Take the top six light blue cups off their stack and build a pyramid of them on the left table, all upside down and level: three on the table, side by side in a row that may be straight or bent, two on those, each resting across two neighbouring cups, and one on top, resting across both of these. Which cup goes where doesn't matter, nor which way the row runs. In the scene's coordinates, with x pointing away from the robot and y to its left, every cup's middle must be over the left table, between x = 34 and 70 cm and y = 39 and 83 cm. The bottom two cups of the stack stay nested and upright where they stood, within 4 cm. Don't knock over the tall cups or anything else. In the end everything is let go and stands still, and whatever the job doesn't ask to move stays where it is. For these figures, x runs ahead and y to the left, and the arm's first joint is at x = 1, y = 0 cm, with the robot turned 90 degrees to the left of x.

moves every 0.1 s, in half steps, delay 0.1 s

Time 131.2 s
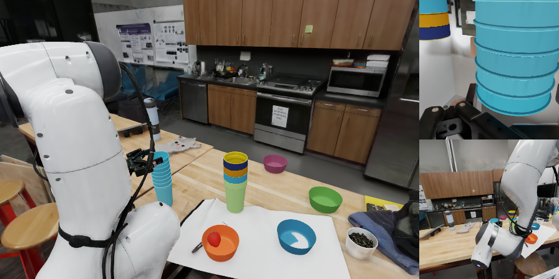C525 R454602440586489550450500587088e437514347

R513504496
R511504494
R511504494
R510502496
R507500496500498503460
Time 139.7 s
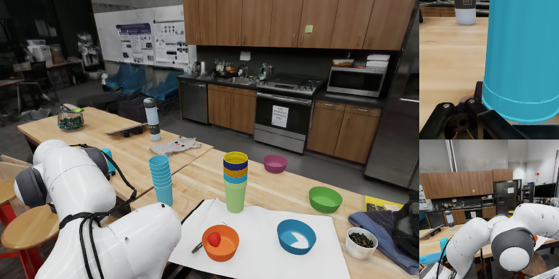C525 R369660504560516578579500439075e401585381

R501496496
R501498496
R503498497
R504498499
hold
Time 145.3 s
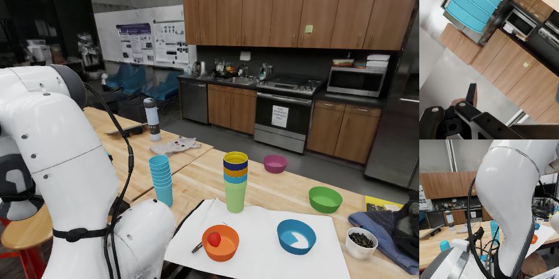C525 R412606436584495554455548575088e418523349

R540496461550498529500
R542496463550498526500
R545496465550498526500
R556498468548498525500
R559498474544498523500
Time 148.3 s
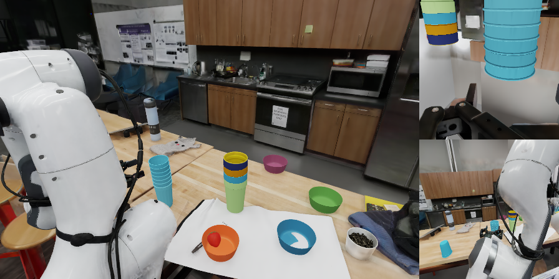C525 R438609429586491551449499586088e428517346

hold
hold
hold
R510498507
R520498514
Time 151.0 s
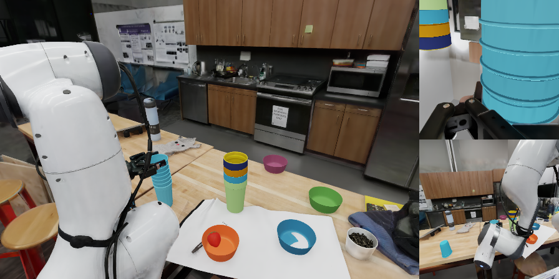C525 R455604439586492551449500586075e439513345

R505362483
R505348483
R494360486491502494490
R481376490481500488490
R460416495470500479490
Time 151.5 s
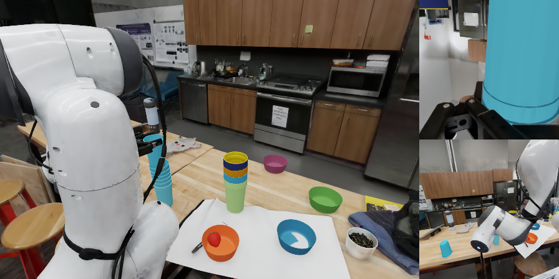C525 R454580438585494552448505586075e452509334

R443448501463500475490
R432480507459500471490
R428498511456500468490
R428514514454502470490
R427524518453504468490
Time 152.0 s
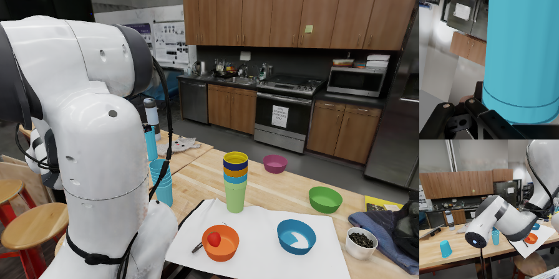C525 R443575439582495558448539576075e454508331

R427532524453504468490
R427536526451504470490
R428540528453504471490
R430542529453502471490
R431544531454502470490
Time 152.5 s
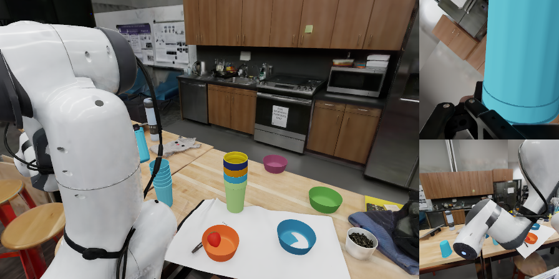C525 R433579443579497561456567560075e447509335

R433546532454502470490
R435550532454502470490
R437552533454502470490
R438554535453502468490
R440556536453500468490
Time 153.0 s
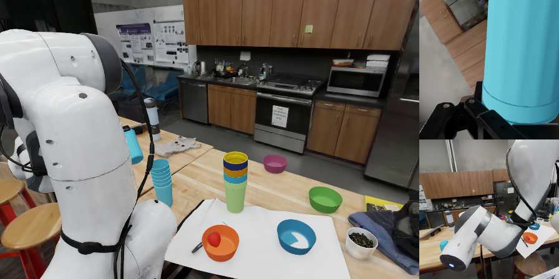C525 R423587448576500565472590532075e439512340

R443558536454500467490
R447560538456500468490
R450562540456500468490
R451564542456500468490
R455564546457500467490
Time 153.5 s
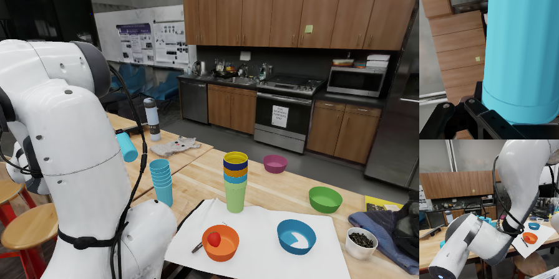C525 R415594454574503568490599507075e432515344

R460566547457500467490
R464568551457498467490
R468570553457498467490
R470570554458496465490
R470570557458496465490
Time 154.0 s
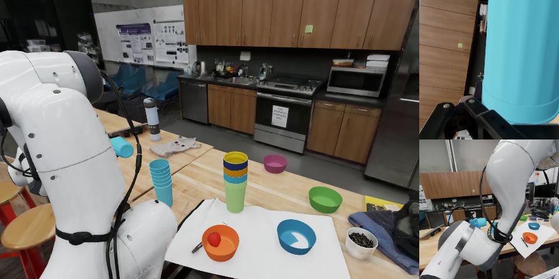C525 R409602460571506570513597478075e426519350

R470570557460494464490
R470570557460494464490
R470572557460494464490
R471574556460494464490
R471574556460494464490
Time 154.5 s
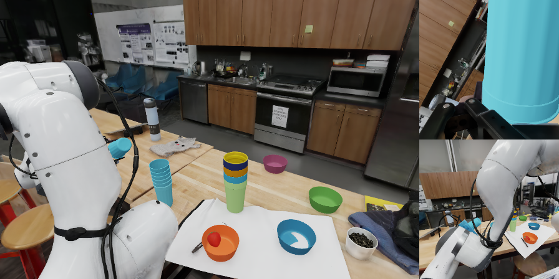C525 R404612468568509573539579454075e420525356

R471576556461492465490
R471576556463492464490
R472578554463492464490
R472580551463492464490
R471582550463492464490
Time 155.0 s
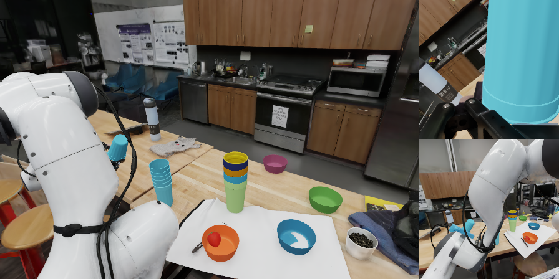C525 R399621476564511576561553441075e415531361

R471584550463492464490
R471584547463492464490
R471586547463492464490
R471588544463490464490
R465598544464490462490
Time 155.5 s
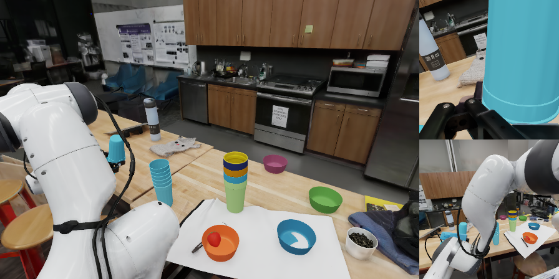C525 R395630481561513578574524437075e411538366

R462608544466490464490
R464616540474496475490
R468616536484500485490
R474610533491502494490
R483590526496504499490
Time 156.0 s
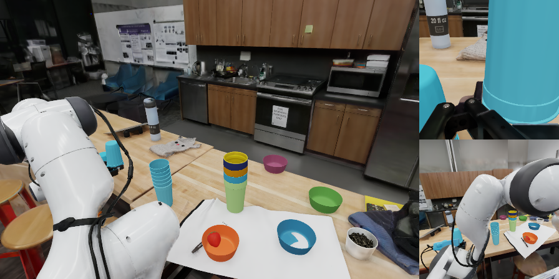C525 R388644487559514580581500441075e406548371

R492582520497504503490
R496574516499506504490
R500572511499506504490
R500568508499506504490
R502566507499506504490
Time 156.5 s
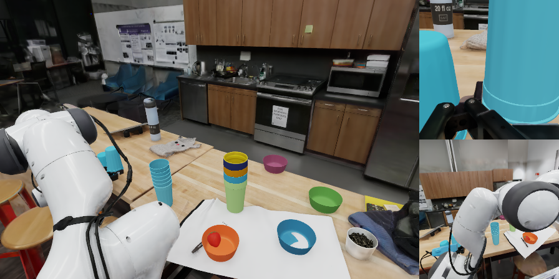C525 R387649489558514580581498441075e404554373

R503564506497506506490
R504562504499506507490
R507562504499506507490
R507562504499506507490
R506558503499506507490
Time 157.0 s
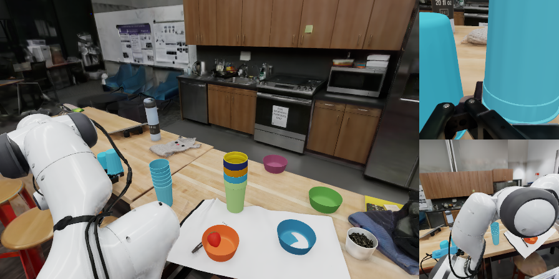C525 R386653489558514580581498441075e403557374

R507552501499506507490
R507548501502506507490
R507546501502508507490
R507544501502508507490
R507544501502508507490
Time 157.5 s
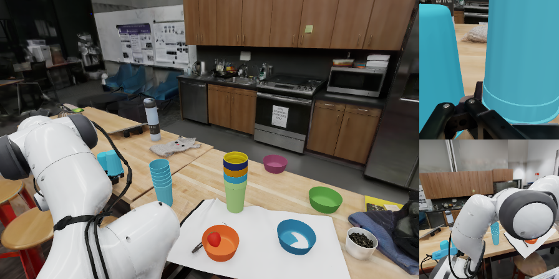C525 R386654489558514580581497441075e403559375

R510538501500506506490
R510526498501506504490
R506510497
R501498496
R499494496
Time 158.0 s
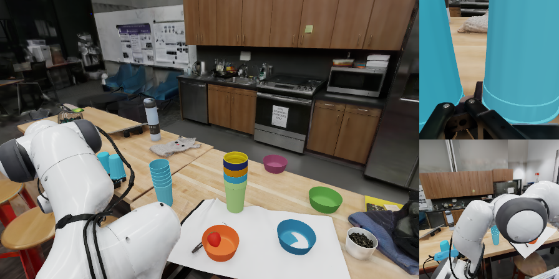C525 R387660490560516579580500439075e403562377

R500496494
R501496496
R503496497
R503496497500500500514
R501496496500500500508
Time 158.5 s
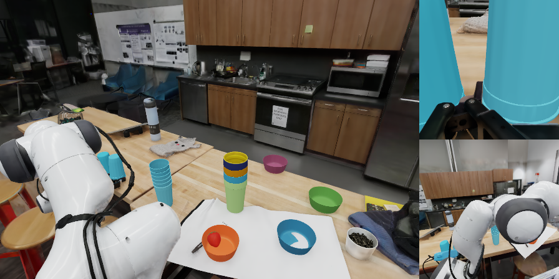C525 R387660490560516578579500439078e403563377

R500496497500500500508
R500496497
R493490487
R487482479
R477474466
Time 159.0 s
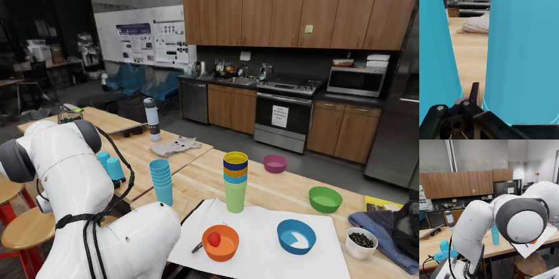C525 R386659489561516578579501438082e403562376

R471466458
R465456444499498499506
R464448434497498497506
R466436426503500503500
R468426421506502508500
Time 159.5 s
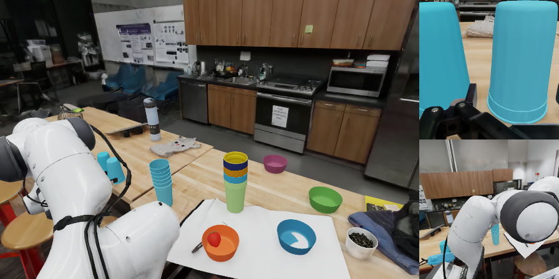C525 R378651479561515578578503438088e401557371

R479428430517506520500
R492434439526510531500
R504444450532512536500
R512450459534512539500
R515452464536512538500
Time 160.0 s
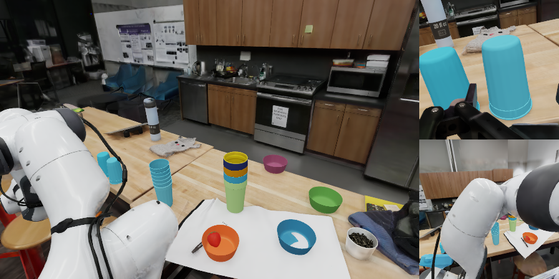C525 R375641471564514576572526435088e401550366

R515452464537512539500
R516450466539512538500
R518450467539510538500
R521450470540510539500
R524448470540510539500
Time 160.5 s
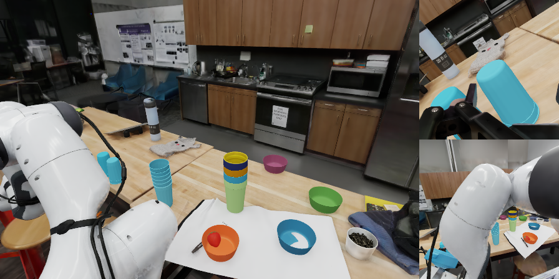C525 R377632465567510573554561442088e403544363

R526448473540510539500
R529448473542510538500
R529448473542510538500
R531450471540508536500
R531452471542508535500
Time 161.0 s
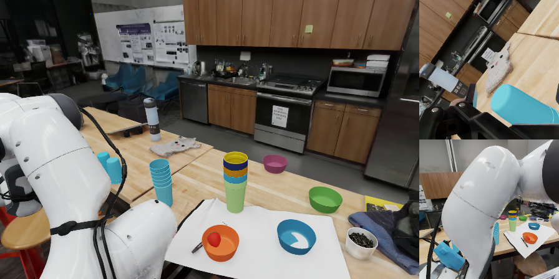C525 R381623462571508570532585458088e405539360

R534452471543508536500
R535454470543508536500
R538454470543508536500
R539456468544508535500
R541458467544506535500
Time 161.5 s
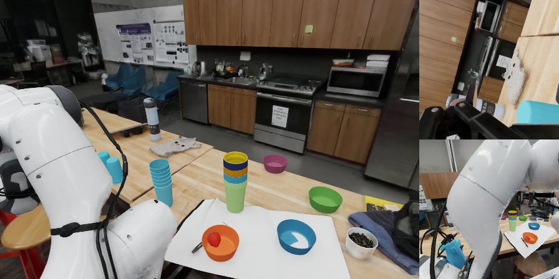C525 R386616457574505567511597480088e408534357

R542464465546506533500
R545468465544506532500
R548474463544506532500
R548478463544506532500
R549482461546506533500
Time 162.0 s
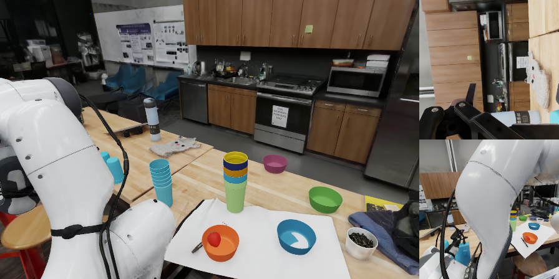C525 R393611451577502564487598512088e411530354

R549484461546504533500
R549486461547504532500
R549486461546504530500
R549488461546504530500
R549490461546504530500
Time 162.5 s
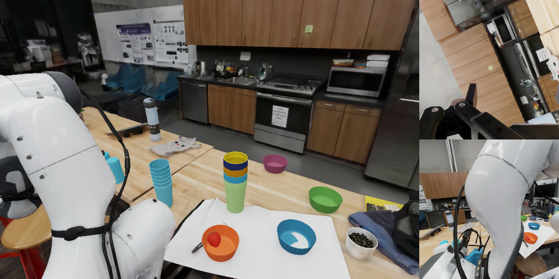C525 R400610444580499561471587539088e413527351

R549492461547504532500
R549492461549502530500
R548492463547502529500
R548494463547502529500
R548494463547502529500
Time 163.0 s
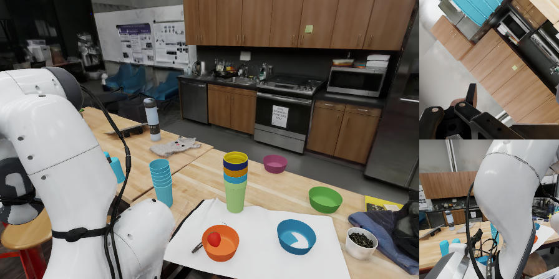C525 R409610437582496557457561567088e416525349

R548494463547502529500
R548494463548502528500
R549496464548502528500
R552496467548502528500
R552498470548500528500
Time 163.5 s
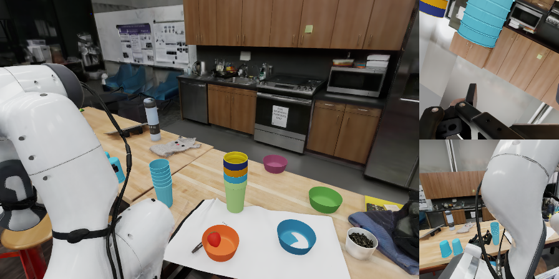C525 R417611431584493553451532581088e417523348

R563500472548500525500
R569500475546500525500
R555498481533500518500
R552498489519498512500
R547500498509498508500
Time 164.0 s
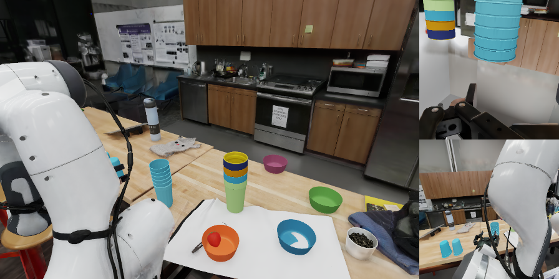C525 R427612427586490550450504587088e419522347

R545502502504498507500
R541504506503498506500
R534508511500496506500
R524508512497494506500
R521508518497494506500
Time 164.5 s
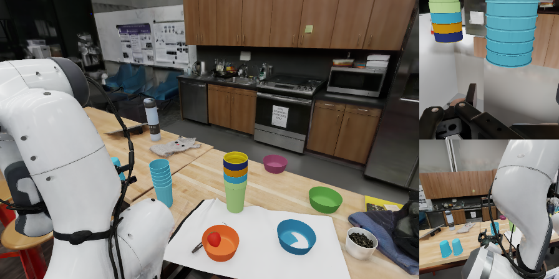C525 R433612425587488548452500588088e421521347

R522506521497494506500
R523508522497494506500
R524508524497494506500
R523508522497494506500
R516506521497494506500
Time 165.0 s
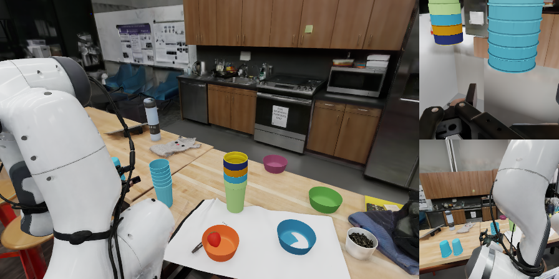C525 R436612426587488548451500587088e421521348

R510506518497494506500
R507504515496494504500
R507504515494494506500
R507504515494494506500
R507502513496496504500
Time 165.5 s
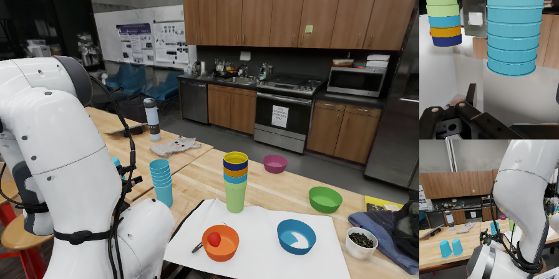C525 R437613428586490550450499587088e422520348

R506500508
R501500504
hold
hold
hold
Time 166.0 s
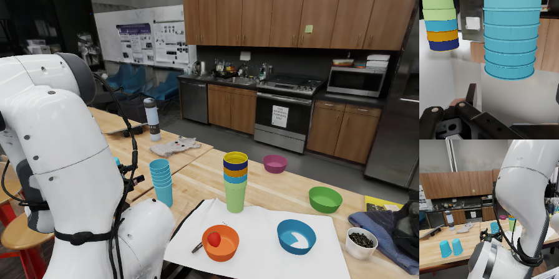C525 R437613428586492551449499586088e424519347

hold
R507498507
R519498512
R541496526
R561494535
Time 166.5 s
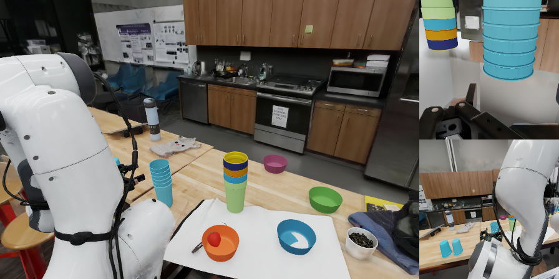C525 R440613431585491551449500586088e425519348

R571492539
R573492537
R561492529
R550492523
R534494516
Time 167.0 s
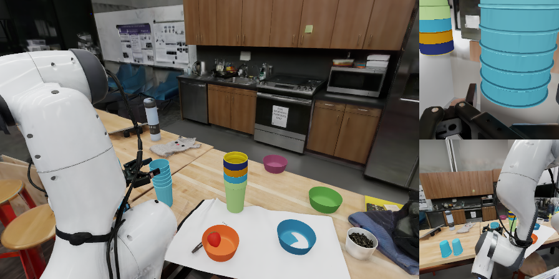C525 R452612438586491550449500586088e429518350

R524496512
R514496505
R507498501
hold
hold
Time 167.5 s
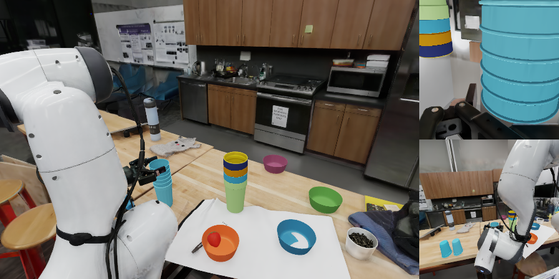C525 R455611439586491551449501586088e431517350

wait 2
R501498501501500501460
R501498501501500501460
R501498501500500500460
R501500501500500500464
R503484497500500500465
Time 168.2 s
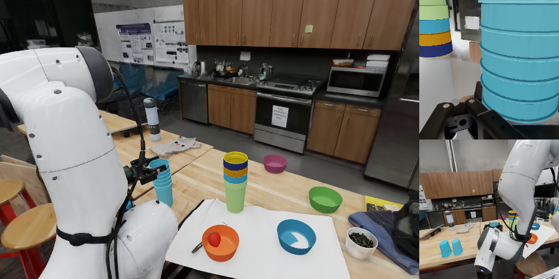C525 R455611439586491551449500586075e432516349

R501466493500500500466
R503428489500500500466
R503394483
R504366482
R504352482
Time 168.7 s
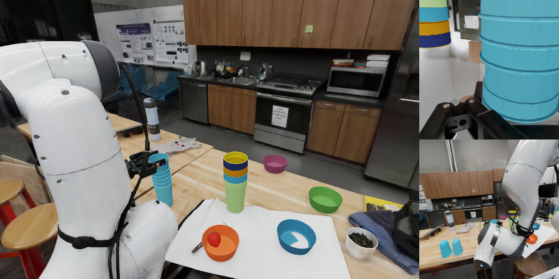C525 R455600439586492551449500586075e440513344

R497360486491500494490
R489374489481500490490
R475402498470498482490
R465424505461498476490
R454448513456496471490
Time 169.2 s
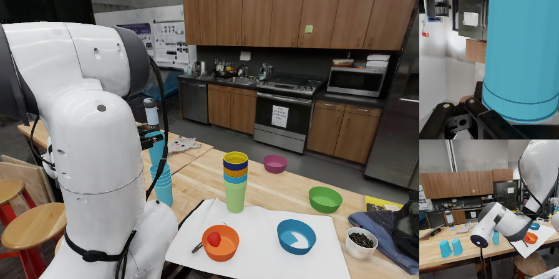C525 R454578440585495553449518584075e454508333

R445464522454496470490
R437480531454496470490
R433490538453496471490
R433502541451498470490
R431512545453498468490
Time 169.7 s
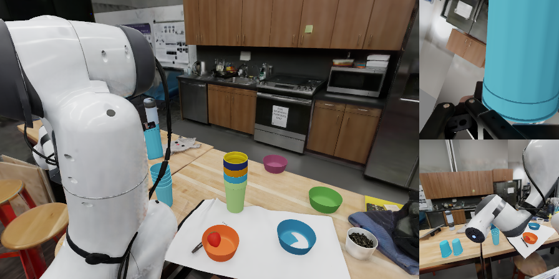C525 R447574444582497557451547573075e455508332

R433524543453498468490
R433534541453496465490
R435540538453496465490
R437544536454496467490
R441548535454496467490
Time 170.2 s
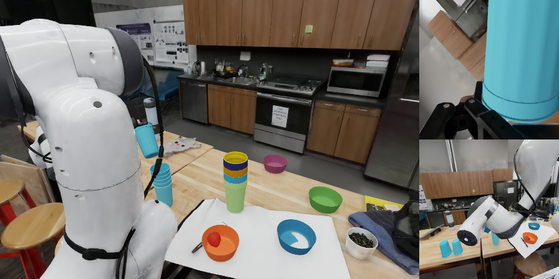C525 R440579450579499561461576552075e449509336

R442550533454496467490
R445554530456496465490
R448556530456496465490
R451558528456496465490
R454558528456496465490
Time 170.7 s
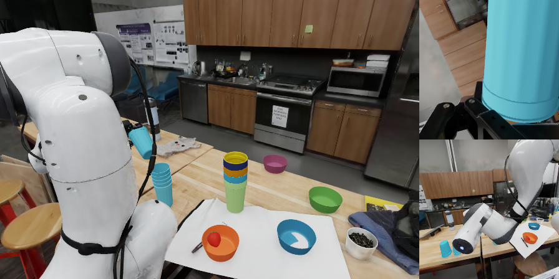C525 R434588455576502564477594525075e443511340

R455560526456496465490
R457560527456496465490
R458562526457496464490
R461564526457496464490
R462566525457494464490
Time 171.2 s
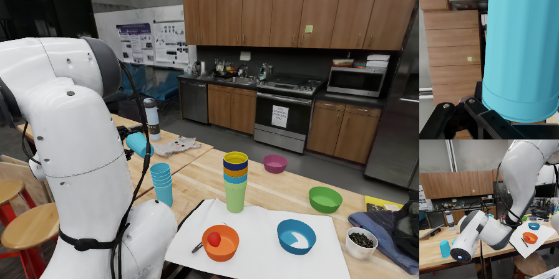C525 R428597458574504567498600495075e437513344

R464568526458494465490
R465566527458494465490
R465566527460494464490
R465566527460492464490
R465568527461492462490
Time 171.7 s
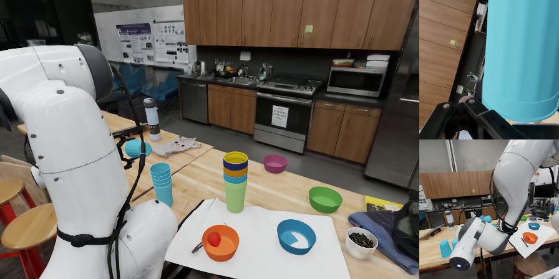C525 R425607460571508570521593469075e431517349

R465568527460490461490
R465568527460490461490
R464568529461490462490
R462568527461490462490
R462568527461490462490
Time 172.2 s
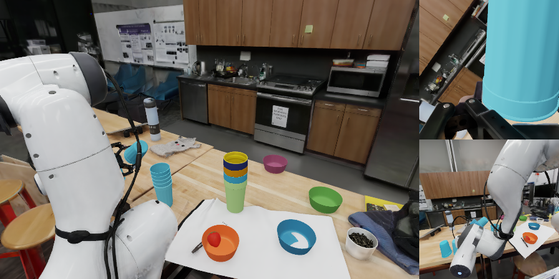C525 R420618464567511573547571447075e425521353

R462570527463490461490
R462570527463490461490
R462572527464488462490
R462572527464488462490
R464572529464488462490
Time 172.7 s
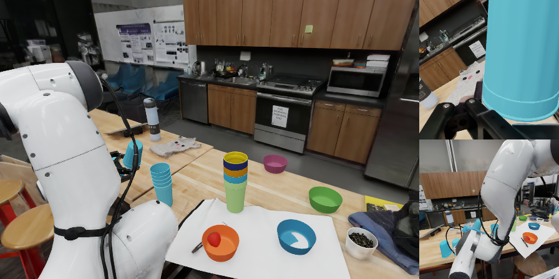C525 R416628467564513576566542437075e420526357

R464572529464488459490
R462572527464488459490
R457580530466488461490
R454588533467488462490
R454596533477492472490
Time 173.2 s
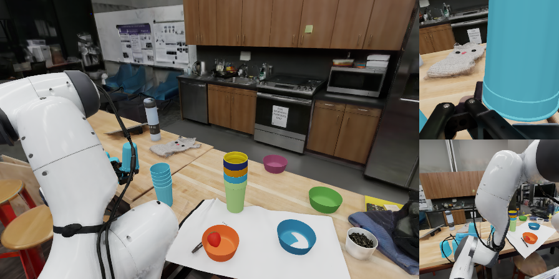C525 R412636470561515578577511437075e416531362

R458598532484494482490
R462594527491498489490
R471576522497500494490
R476568516
R480562512
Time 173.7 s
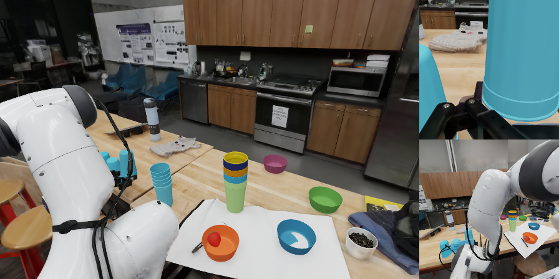C525 R407648474560516579580499440075e410539366

R485558507
R486556506
R487552504
R489550503
R489550500
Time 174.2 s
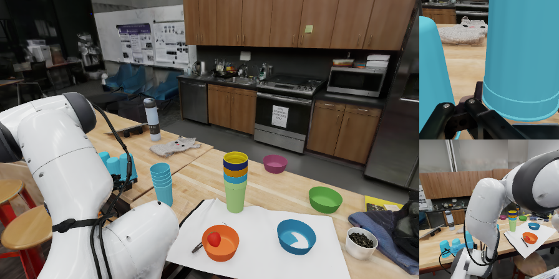C525 R406653475559515579580498440075e408544369

R490550499
R490548499503504506490
R490542499503504506490
R491538497503504506490
R491534497503504506490
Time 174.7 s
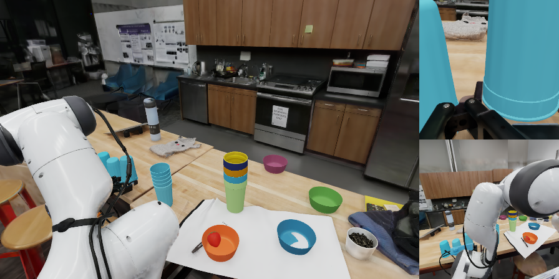C525 R406655476559515579580497440075e407546370

R493532496503504506490
R493532496503504506490
R493532496503504506490
R494528497503504506490
R497520497
